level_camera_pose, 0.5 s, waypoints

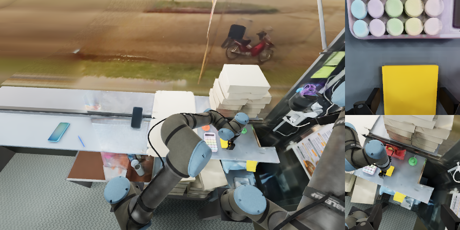R 580 436 325, -10 92 39, 95 -3 30, 87. L 407 942 480, -1 100 0, 6 0 100, 88. Camera 948, 0 78 62, 100 0 0
R645609331490592539595497530087 L602735370499600500506500600088

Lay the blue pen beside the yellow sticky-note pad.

R645609331490592538595497531087 L602715370499600500506500600088
